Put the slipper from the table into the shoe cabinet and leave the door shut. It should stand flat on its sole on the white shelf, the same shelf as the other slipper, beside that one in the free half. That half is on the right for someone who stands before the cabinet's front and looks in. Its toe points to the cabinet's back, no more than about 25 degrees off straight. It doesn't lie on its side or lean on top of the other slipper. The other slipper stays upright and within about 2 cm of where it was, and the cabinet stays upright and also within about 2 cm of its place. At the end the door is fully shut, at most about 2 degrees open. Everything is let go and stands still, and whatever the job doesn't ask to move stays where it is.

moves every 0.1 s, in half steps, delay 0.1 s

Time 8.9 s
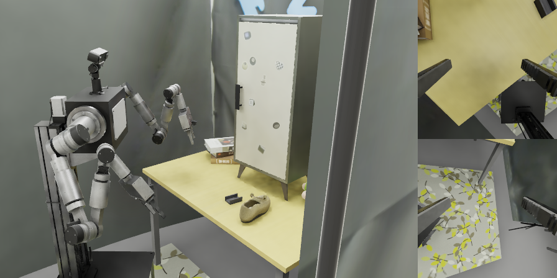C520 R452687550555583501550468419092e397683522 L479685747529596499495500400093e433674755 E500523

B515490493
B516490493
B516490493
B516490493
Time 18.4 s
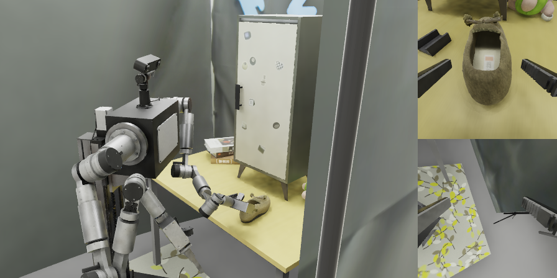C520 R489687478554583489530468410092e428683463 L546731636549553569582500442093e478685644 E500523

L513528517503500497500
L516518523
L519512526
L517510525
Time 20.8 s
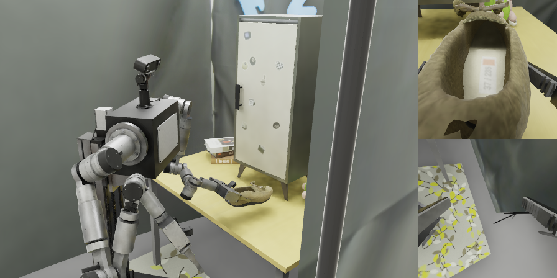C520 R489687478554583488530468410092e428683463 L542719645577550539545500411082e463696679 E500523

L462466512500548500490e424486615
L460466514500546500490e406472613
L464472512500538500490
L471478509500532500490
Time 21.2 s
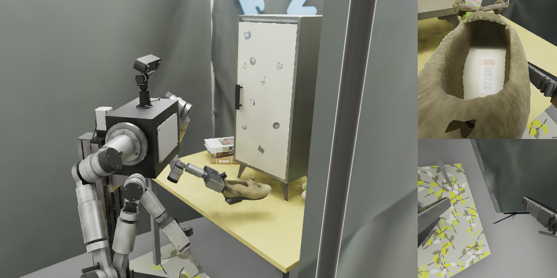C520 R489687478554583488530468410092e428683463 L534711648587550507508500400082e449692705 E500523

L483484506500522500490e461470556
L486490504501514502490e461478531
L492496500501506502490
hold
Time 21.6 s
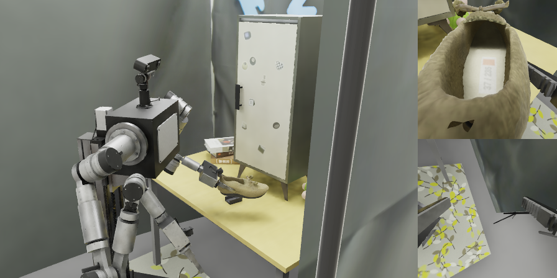C520 R489687478554583488530468410092e428683463 L531709648586551496495500400082e443688715 E500523

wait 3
B500502506
B500504511
B500505516
B500506518
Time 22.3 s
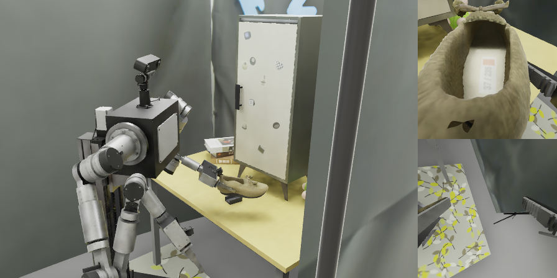C520 R489687479554583489531468411092e429683463 L530709649586550497496500400082e442687716 E500523

B500506519
B500507520
B500507520
B500507520
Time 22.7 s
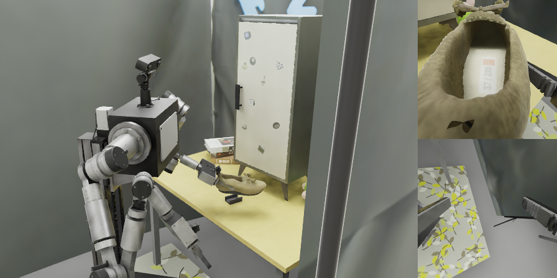C520 R495687484555583491535468412092e435683466 L528709656586550501500500400083e437687718 E500523

B500507520
B500507520
B500507520
B500507520
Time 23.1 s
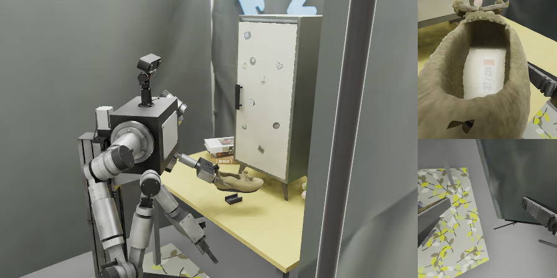C520 R499687489555583493538468413092e441683468 L526709662586550504504500400083e433687721 E500523

B500506520
B500506520
B500506520
B500507520
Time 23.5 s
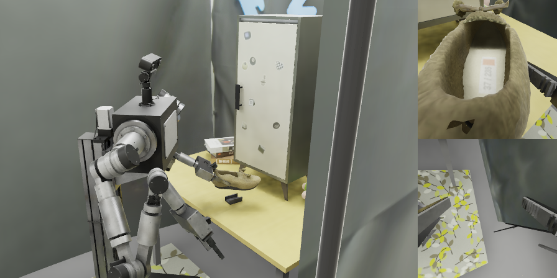C520 R504687494555583495542468415092e446683471 L524709668586550507508500400083e428687723 E500523

B500507520
B500507520
B500507520
B500506520
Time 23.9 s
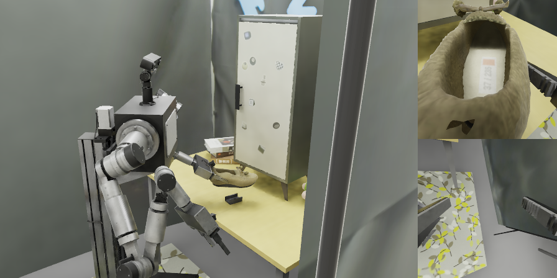C520 R508687500555583498545468417092e452683474 L521709674586550511512500401083e423687725 E500523

B500507520
B500506520
B500507520
B500507520
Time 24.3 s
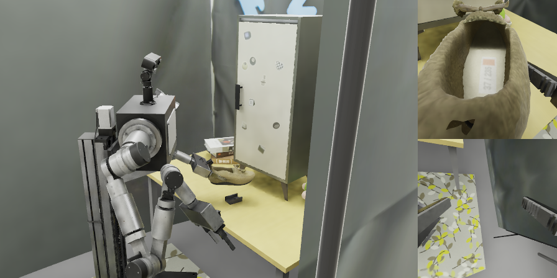C520 R512687504555583500548468418092e456683477 L519709679585550514516500401083e419687727 E500523

B500507520
B500507520
B500506520
B500506520
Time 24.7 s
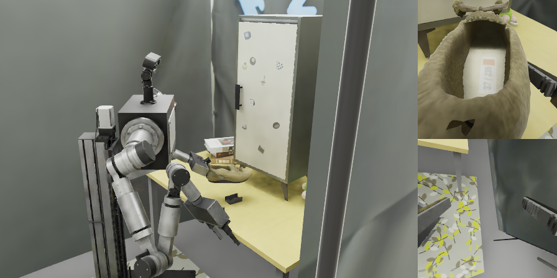C520 R516687511555583502551468420092e462683481 L516709686585550517520500402083e414687729 E500523

B500506520
B500507520
B500507519
B500507519
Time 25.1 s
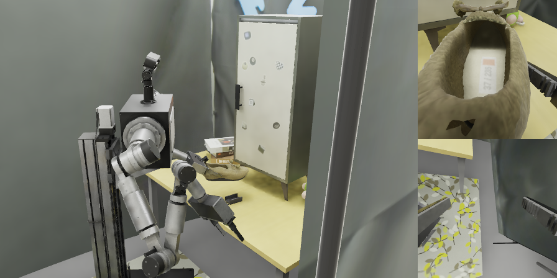C520 R520687516555583504554468423092e466683484 L512709691584550521524500403083e409687730 E500523

B501507520
B501506520
B500506520
B500506520
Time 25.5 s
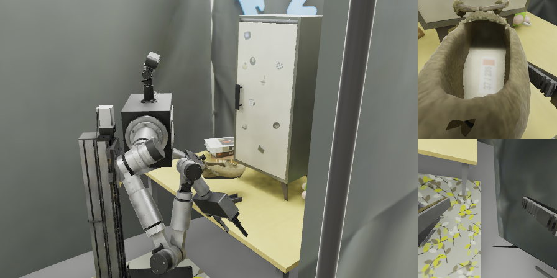C520 R523687522555583506557468425092e471683488 L509709697583550524528500404083e404687732 E500523

B500507520
B500507520
B500507520
B500506520
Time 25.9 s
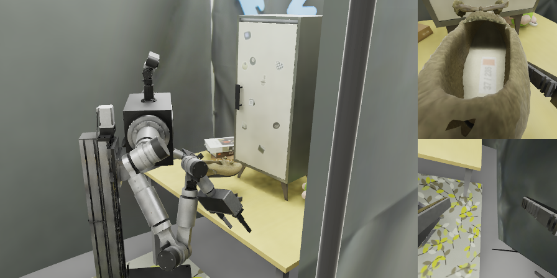C520 R527687528555583508560468427092e476683492 L505709702582550527531500405083e399687733 E500523

B500506520
B500506520
B500507520
B499507520
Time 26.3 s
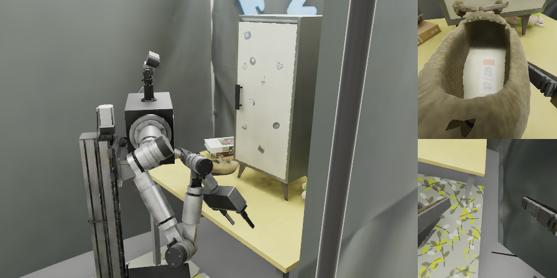C520 R530687534554583511563468429092e480683496 L502709707581550530535500406083e394687734 E500523

B499507520
B499507520
B499506520
B499506520
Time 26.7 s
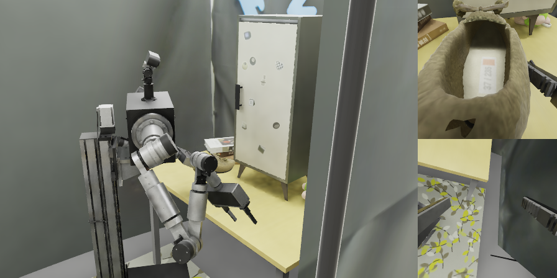C520 R532687540554583512566468432092e484683500 L498709712580550533538500408083e390687735 E500523

B499506520
B499507520
B499507520
B499507520
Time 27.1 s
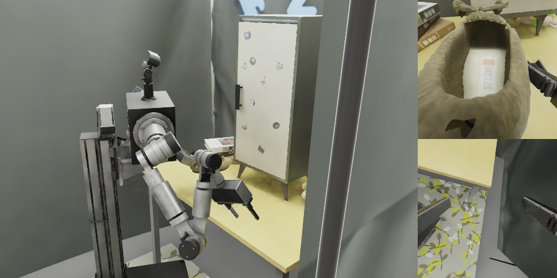C520 R535687546553583515568468434092e488683504 L494709716578550536542500409083e385687735 E500523

B499506519
B499506519
B499506520
B499507520
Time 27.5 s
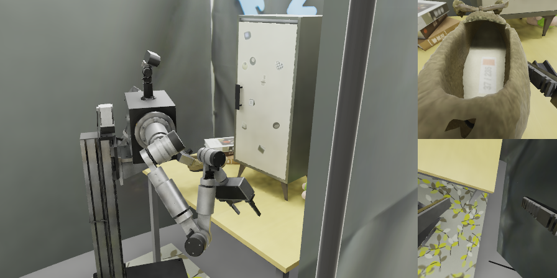C520 R537687552553583517571468437092e492683509 L490709721577550539545500411083e380687736 E500523

B499507520
B499507520
B499507520
B499506520
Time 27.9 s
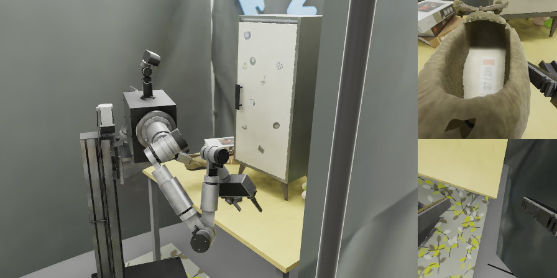C520 R539687560552583519573468440092e496683514 L485709726575550543549500413083e375687736 E500523

B499505514
B499503509
hold
hold
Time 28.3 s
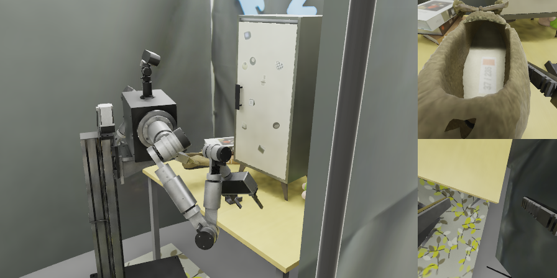C520 R540687563552583520575468442092e498683517 L482709729574550544551500414083e371687736 E500523

hold
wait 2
R500492519503500499500
R498486535507498498500
R497476564512496496500
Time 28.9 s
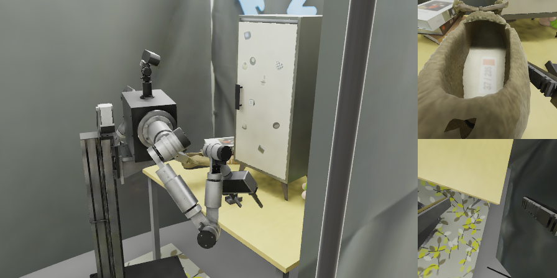C520 R540686567552583522575469442092e502683523 L481709729574550545551500414083e371687736 E500523

R497466590516496495500
R498456609522494493495e549486580
R496452623524492491495e542484582
R494450627522492491495
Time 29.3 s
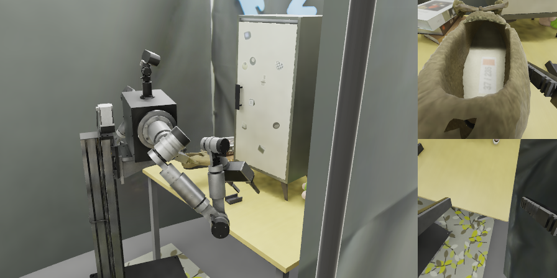C520 R539677590554576536576474441088e509682538 L481709729574550545551500414083e371688736 E500523

R494450627524492491500
R494450627524492491495
R493450625524494491500
R493450625523494493500
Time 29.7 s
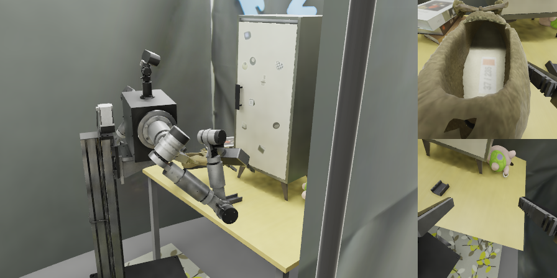C520 R538667617557564552578480440083e510680555 L481709729574550545551500414083e371688736 E500523

R493450626523492493500
R493450626524492491494
R493452625524494491495
R493450626522494491495
